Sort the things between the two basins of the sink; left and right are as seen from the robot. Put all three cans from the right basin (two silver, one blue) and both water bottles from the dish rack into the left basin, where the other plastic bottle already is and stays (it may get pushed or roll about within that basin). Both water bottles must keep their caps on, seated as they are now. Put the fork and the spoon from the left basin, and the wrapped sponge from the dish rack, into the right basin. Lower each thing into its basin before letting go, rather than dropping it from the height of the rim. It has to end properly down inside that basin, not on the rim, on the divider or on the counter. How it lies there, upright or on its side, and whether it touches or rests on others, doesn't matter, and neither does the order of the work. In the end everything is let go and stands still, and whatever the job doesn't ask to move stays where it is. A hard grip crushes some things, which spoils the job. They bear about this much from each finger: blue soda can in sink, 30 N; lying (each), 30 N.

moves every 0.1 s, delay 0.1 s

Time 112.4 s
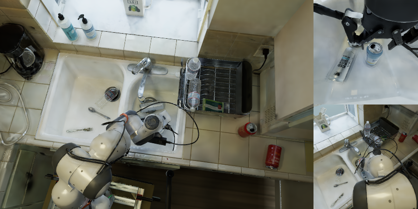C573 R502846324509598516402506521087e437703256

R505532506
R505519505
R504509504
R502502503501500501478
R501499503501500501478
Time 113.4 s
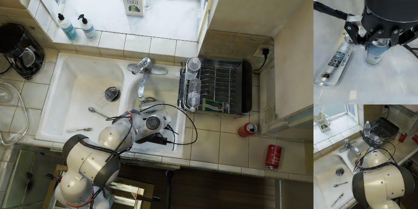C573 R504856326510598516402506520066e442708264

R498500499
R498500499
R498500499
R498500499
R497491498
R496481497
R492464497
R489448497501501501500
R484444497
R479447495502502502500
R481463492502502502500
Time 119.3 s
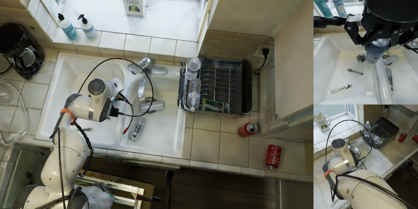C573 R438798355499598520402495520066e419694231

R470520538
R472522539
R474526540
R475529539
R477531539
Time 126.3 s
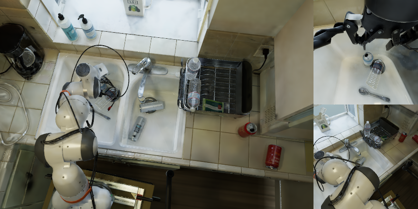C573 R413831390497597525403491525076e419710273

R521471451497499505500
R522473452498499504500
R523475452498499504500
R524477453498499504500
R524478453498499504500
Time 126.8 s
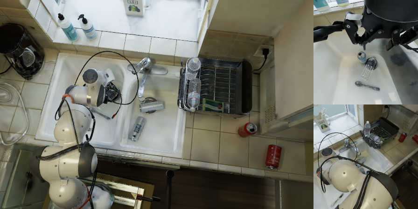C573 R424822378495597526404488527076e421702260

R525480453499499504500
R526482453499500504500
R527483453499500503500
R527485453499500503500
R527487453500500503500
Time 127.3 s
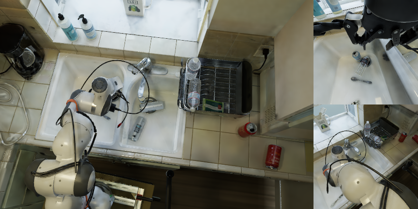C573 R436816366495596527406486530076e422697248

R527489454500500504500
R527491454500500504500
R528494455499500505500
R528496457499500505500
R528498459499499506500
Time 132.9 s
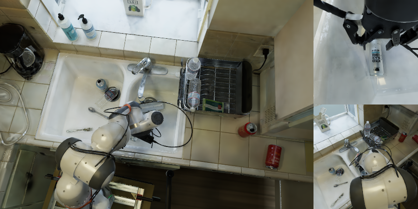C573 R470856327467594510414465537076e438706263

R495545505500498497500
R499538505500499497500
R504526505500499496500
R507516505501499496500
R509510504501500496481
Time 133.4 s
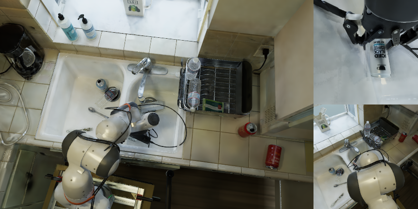C573 R466867328467594509413466536076e440711270

R508507504501500497481
R508506503501500497485
R507507503501500497495
R506507502
R503506501
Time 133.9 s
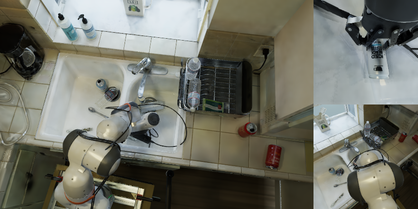C573 R468868329469594510413467536058e441712271

R502506499
R501505499
R501504498
R501503498
R500503498
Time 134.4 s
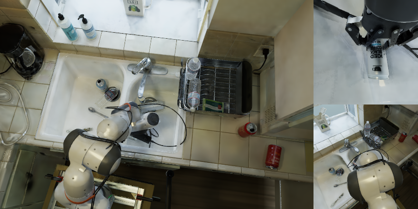C573 R468869329469595511412468536058e441713272

R502492498
R503483497
R506465496500498499500
R509448496500496498500
R507438497500496498500
R501435496499496499500
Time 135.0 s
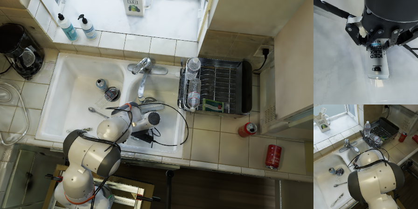C573 R473863330472596510410470533058e441711269

R494448493
R489463490
R487477488497500502500
R487484487497501502500
R488485488497501502500
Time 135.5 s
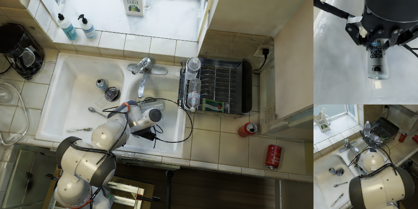C573 R474854330473596510409471530058e438706262

R490485492
R494485496
R497489499
R500494500
hold
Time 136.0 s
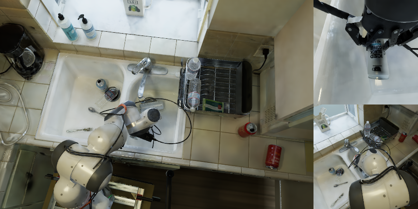C573 R471850328472596509410470532058e436703259

R501503501
R501504501
R501504502
R502504502
R502504502
R502504502
R502503502
R502503503
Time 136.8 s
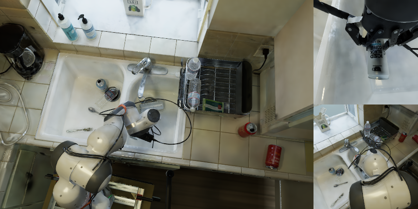C573 R471850327472595509410470532058e436703259

R502502503
R502501504
R502500504
R502500503
R501500502
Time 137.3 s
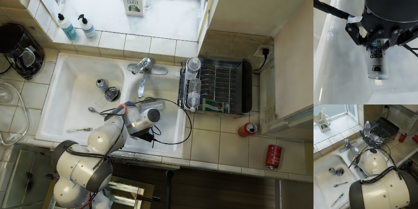C573 R472850328472596509410470532058e436703259

hold
hold
R502488500500498499500
R504477500500497498500
R504455499500494496500
R502435498500492495500
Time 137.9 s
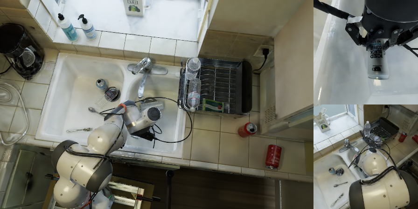C573 R474848329474596508408473528058e435702256

R493418497500491496500
R484410497501491496500
R483432494500495498500
R475444494500497499500
R468454494499498499500
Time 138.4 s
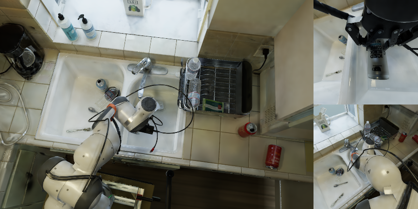C573 R472824332479598507404478518058e429697244

R460463497
R454467499499499500500
R451475501
R451481501
R451488503498501502500
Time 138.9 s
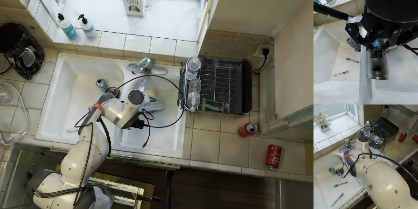C573 R458812337480598508403479515058e424695236

R452493505498501502500
R453499508497501502500
R453503511497501502500
R455508515497501502500
R457513519498501502500
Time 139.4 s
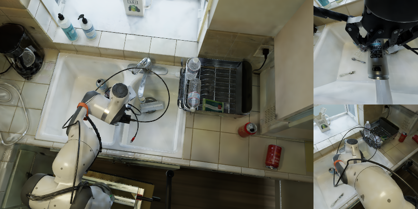C573 R443811342480598506403479514058e422694236

R460516524498501502500
R462519528
R463521530498502501500
R464522531
R464523531498502501500
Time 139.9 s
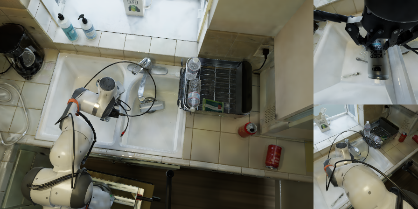C573 R428817349480598503403480514058e421696244

R464523530
R465523530499501502500
R465524530
R465524530
R464525530499502501500
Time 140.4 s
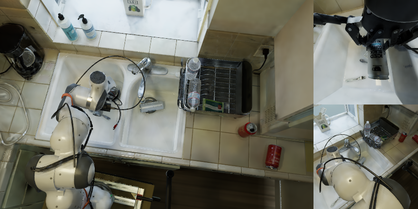C573 R415825358480598501403480513058e420700256

R464525529
R464526529
R466527529
R467528529
R468528529
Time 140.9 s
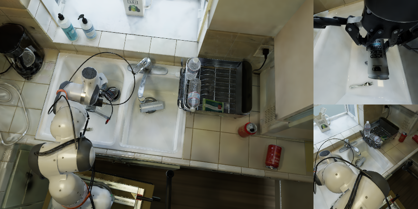C573 R401835367479598500403479513058e418706267

R469529529
R470529529
R470530530
R472531530
R472532530501502498500
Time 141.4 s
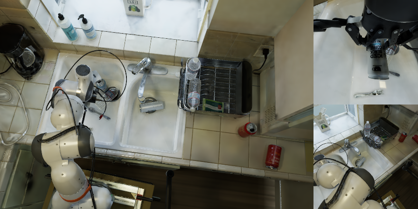C573 R388846377478598500403479513058e414715280

R474533531501502498500
R474534531500503498500
R476535531500503498500
R477536531500502498500
R480539530
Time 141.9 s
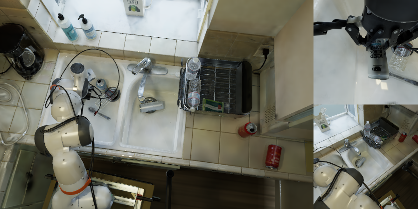C573 R378857384479598500403479515058e410725289

R482540529501502498500
R489530523501502498500
R493528520501502498500
R496525517501502497500
R497522516501502497500
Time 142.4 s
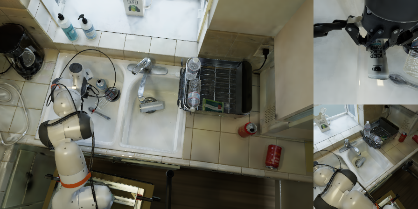C573 R371870390479598500404479516058e407737296

R497519514501502497500
R498517511501501498500
R500514510
R502512508
R502511508
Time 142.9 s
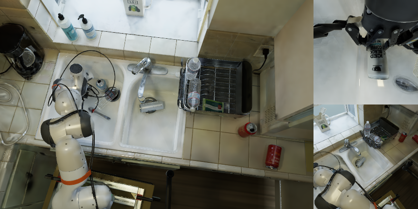C573 R369877393479598500404479516058e405743299

R502510507501501497500
R501510507501501497500
R501509506501501497500
R502507506
R503504506
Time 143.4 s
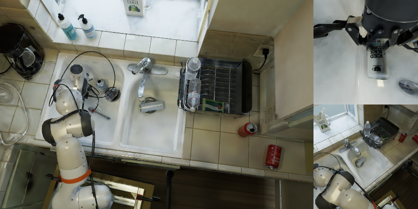C573 R369880393479598500404479516058e405746301

R504501506
R504500505
R504499505
R504499504
R503500504
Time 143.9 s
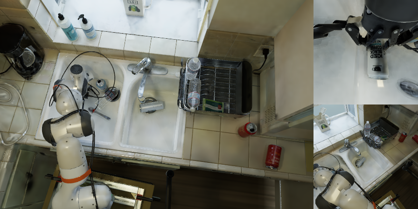C573 R369881394480598500403480516058e404747301

R502500502
hold
hold
hold
hold
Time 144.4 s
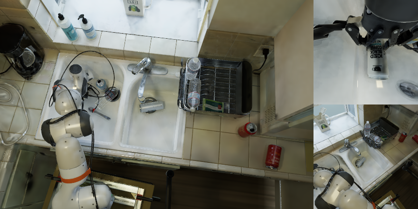C573 R370881395482598501403482517058e403747301

hold
hold
R500500500500500501516
R500500500500500501516
R500500500500500501513
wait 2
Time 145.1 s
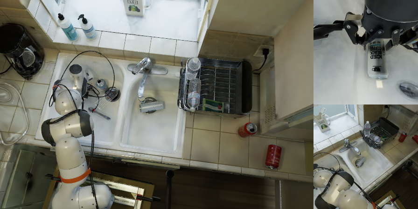C573 R370881395482598501403482517074e403747301

hold
hold
hold
hold
R498500499
R497500499
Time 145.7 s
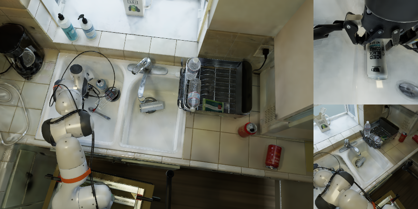C573 R370881395481598501403481517074e404747301

R500488499
R502477498
R507457493500496500500
R511439486499493500500
R516435470497488501500
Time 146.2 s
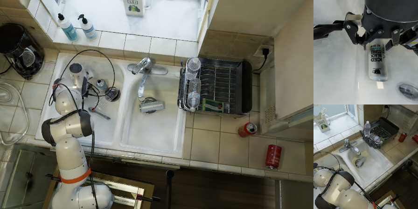C573 R370877397480598503403480516074e405745300

R519438456495484501500
R521449445494479502500
R520460439494476502500
R518470437494473503471
R515475437495472503471
